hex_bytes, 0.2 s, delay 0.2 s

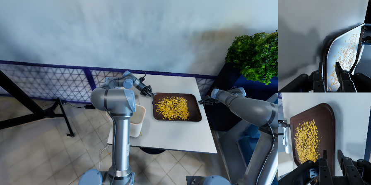R 557 919 679, -78 61 11, 61 79 -2, 24. L 123 919 767, 76 61 -23, 62 -78 -3, 28. Camera 1702, 1 76 65, 100 -1 0

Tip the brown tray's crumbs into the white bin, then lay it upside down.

7FB7E1879800800800C0181981A87E800800800B7C
